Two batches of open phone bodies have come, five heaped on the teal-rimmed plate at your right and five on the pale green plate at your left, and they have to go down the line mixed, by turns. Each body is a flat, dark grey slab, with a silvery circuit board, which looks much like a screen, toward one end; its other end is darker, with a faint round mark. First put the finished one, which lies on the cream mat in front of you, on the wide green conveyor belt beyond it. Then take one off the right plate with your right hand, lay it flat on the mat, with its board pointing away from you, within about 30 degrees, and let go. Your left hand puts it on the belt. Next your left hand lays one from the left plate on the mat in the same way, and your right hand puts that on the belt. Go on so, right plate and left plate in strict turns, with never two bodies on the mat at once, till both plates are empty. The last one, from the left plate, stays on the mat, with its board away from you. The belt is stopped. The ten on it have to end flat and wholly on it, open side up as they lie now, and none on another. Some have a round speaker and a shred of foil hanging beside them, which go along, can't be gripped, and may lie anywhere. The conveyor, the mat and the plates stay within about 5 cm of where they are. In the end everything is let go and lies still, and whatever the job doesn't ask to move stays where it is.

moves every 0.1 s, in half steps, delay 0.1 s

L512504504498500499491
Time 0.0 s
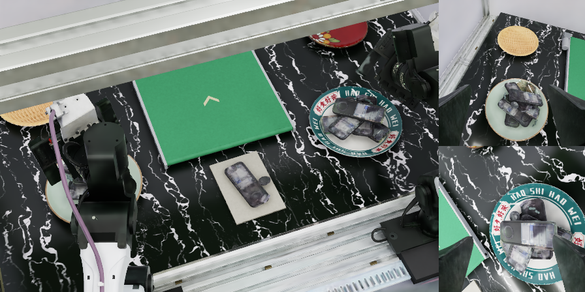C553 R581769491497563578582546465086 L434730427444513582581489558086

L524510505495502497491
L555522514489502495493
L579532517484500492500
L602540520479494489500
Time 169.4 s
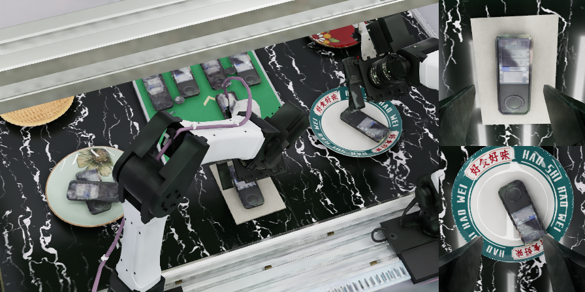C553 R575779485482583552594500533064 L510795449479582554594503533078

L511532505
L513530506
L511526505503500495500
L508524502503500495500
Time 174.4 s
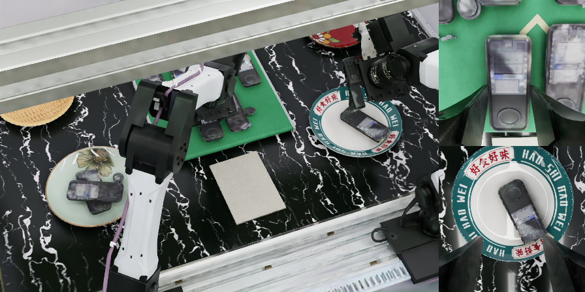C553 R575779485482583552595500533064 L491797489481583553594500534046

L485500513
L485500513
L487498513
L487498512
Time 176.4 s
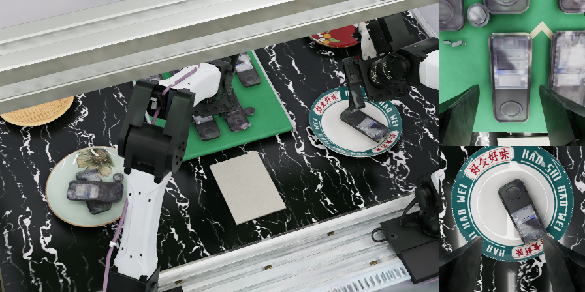C553 R575779485482583552595500533064 L488794489479584550594502534068

L397430415479436480500
L378440396475420474500
L371454377472412466500
L372476358471408461500
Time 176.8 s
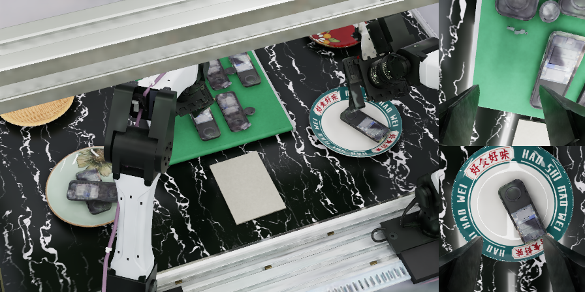C553 R575779485482583552595500533064 L470788479472590534578501563068

L379494348469408455500
L389498351471408452500
L399498362479412449500
L406498370486416448500
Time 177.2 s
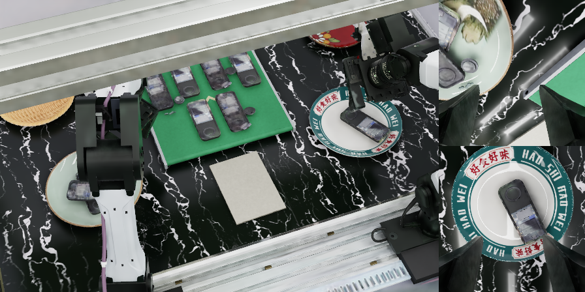C553 R575779485482583552595500533064 L446790459479597509541500591068

L431502392492430453500
L453502411498442459500
L487502446500464469500
L508500470502480479500
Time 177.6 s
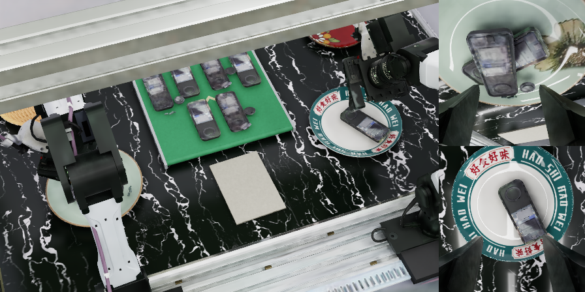C553 R575779485482583552595500533064 L432793444495600500508500600068

L519490489504490487500
L521486495504494491500
L520484496504494491500
L517482497504494493500
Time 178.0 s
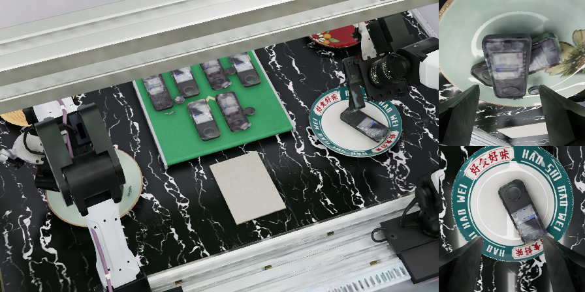C553 R575779485482583552595500533064 L432794443499600500506500600068

L517482497504494493500
L515482496503494495500
L513484496503496495500
L511488496
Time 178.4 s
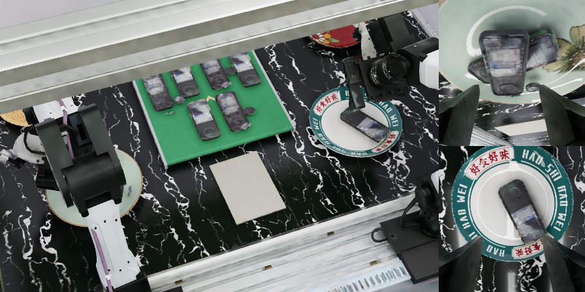C553 R575779485482583552595500533064 L433793444500600503505497600068

L508496493
L507502490
L504502491
L503502495
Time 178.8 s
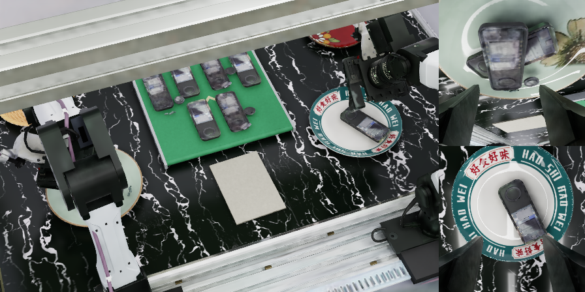C553 R575779485482583552595500533064 L434792443501600503504497600068

hold
hold
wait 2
L502506501496500504506
L504512502490502506506
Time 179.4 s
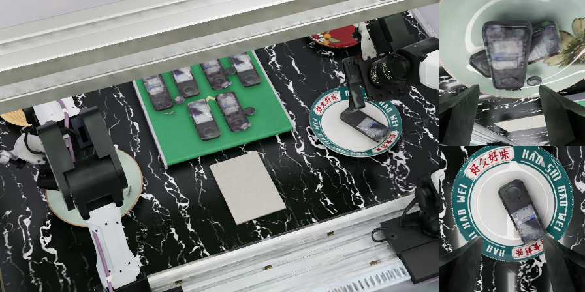C553 R575779485482583552595500533064 L434792443501600503504497600069

L502524501489502508505
L502536501487502507500
L497540501490500506500
L493542501492500507500
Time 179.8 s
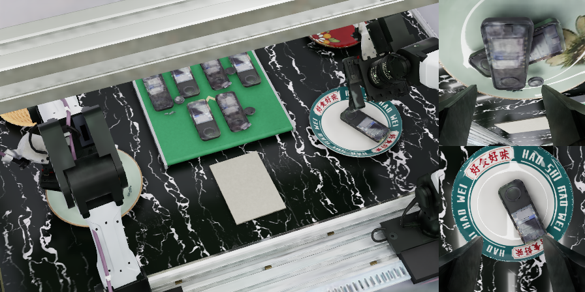C553 R575779485482583552595500533064 L436794442500600499505501600073

L493536501495500506500
L491534504497500505500
L492532507
L493532505
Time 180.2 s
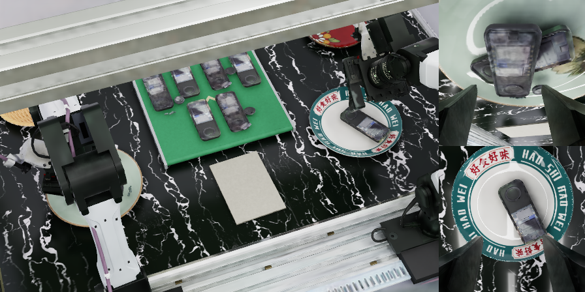C553 R575779485482583552595500533064 L436797442500600497504503600073

L493526505
L493522505
L493518505
L494518504
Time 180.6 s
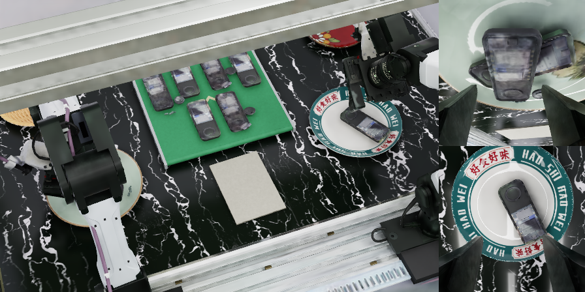C553 R575779485482583552595500533064 L436798442500600497504503600073

L492518503
L495516502
L496512503
L497504501
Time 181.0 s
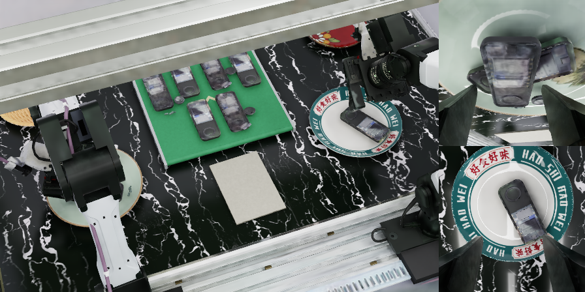C553 R575779485482583552595500533064 L435800442499600496504504600073

hold
hold
hold
hold
L501498498500500500460
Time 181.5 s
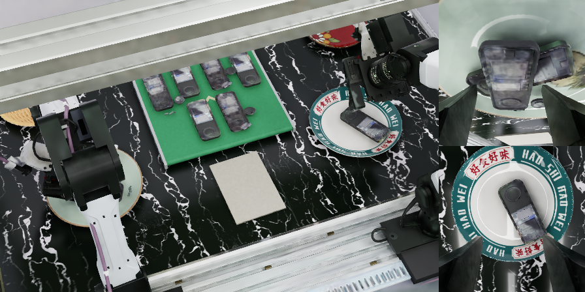C553 R575779485482583552595500533064 L435800442498600496504504600073

L500498500500500500460
L500498500500500500460
L500498500500500500460
L500498500500500500460
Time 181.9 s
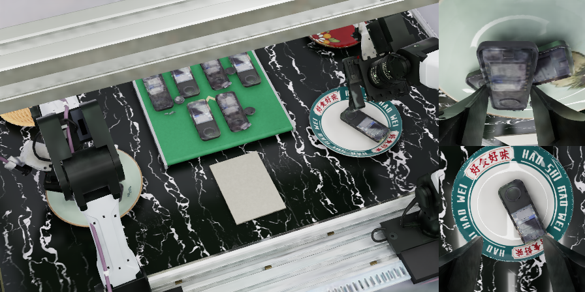C553 R575779485482583552595500533064 L435800442498600497504504600046

L500498500500500500460
L500492500
L500484500
L504466502
L505446503500502500490
L529430505502514501490
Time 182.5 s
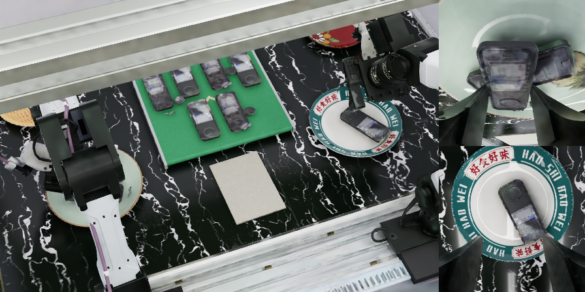C553 R575779485482583552595500533064 L435799442498600494505506600046

L549418513504524500490
L594426513506542501490
L626438512505556498490
L654454510504570496490
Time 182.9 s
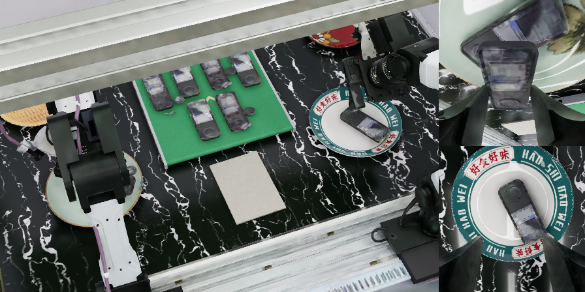C553 R575779485482583552595500533064 L450792444497600496526505597046

L665464511503576495490
L667474514504582493490
L667482519504586491490
L665500520502588492490
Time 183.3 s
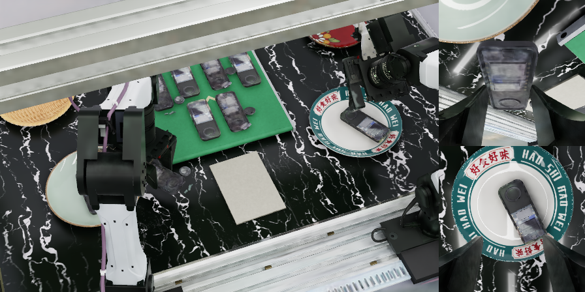C553 R575779485482583552595500533064 L477789446497600499564503577046

L660514515497588492490
L644518516497576492490
L630514518499566493490
L607510518500548491490
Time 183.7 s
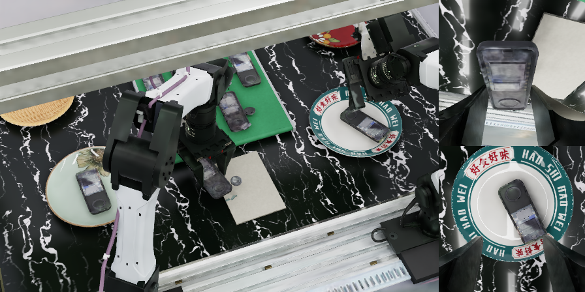C553 R575779485482583552595500533064 L498793447497600498586504550046

L594508518502536492490
L572514512499524493490
L557518511499518493490
L539524511499512493490
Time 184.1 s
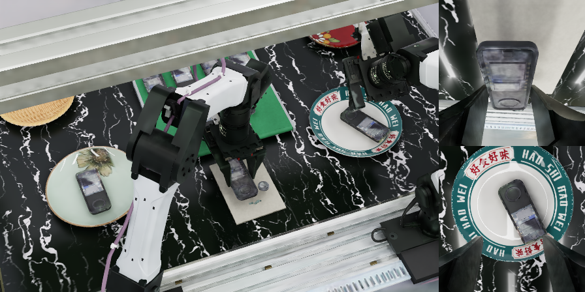C553 R575779485482583552595500533064 L510798447497600497593504537046

L528528512501508494490
L521524515504506493490
L518522513504506493490
L513520509501506494490
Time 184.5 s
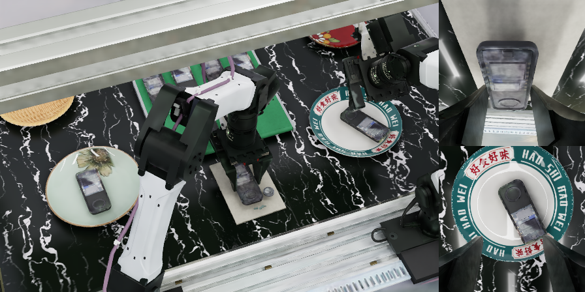C553 R575779485482583552595500533064 L511801448497600498593503536046

L510520503500506496490
L507518499497506496490
L506516496497506496490
L508512497497506496490
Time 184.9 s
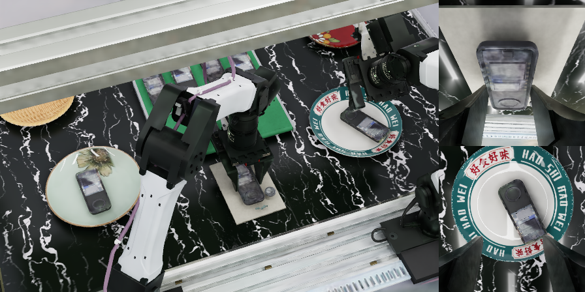C553 R575779485482583552595500533064 L512802449498600499593502536046

L506508496498504495490
L506508496497504496490
L506508496497506496490
L506504496497506496490
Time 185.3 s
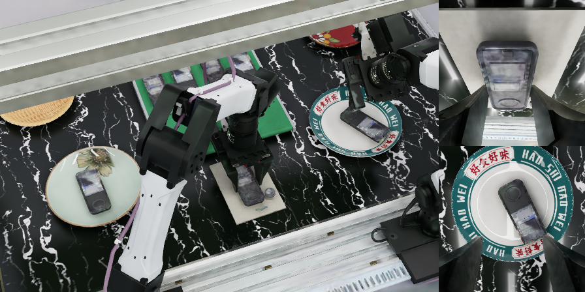C553 R575779485482583552595500533064 L512803449498600499593502535046

L505504498497504496490
L505502498
L504502500
hold
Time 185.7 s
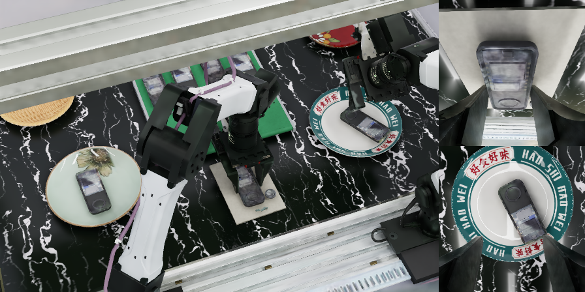C553 R575779485482583552595500533064 L512804448499600498594502534046

hold
hold
hold
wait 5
R500502500500500500514 L501496503503500499519
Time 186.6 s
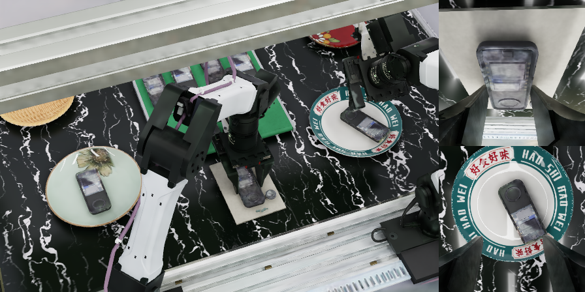C553 R575779485482583552595500533066 L512804448499600497594502534046

R500500500500500500514 L501496503503500499519
R500502500500500500510 L501492503501500498518
L502490501
L500472500
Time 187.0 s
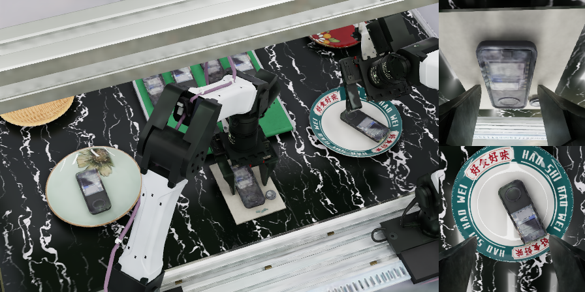C553 R575779485482583553595500533078 L512804449499600498594502534064

L501456503
R490504493 L490432502504500500500
R479504485 L475414496505500503500
R447508467 L437406488513500506500
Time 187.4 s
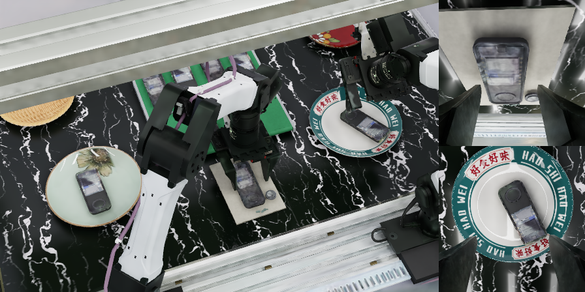C553 R574779485482583553595500533078 L513800450500600498594501534064

R421512452 L403396489521500506500
R393518433 L358402489530500511500
R380522427500510500500 L318418487535498515500
R372524425502516501500 L301442487537498521500
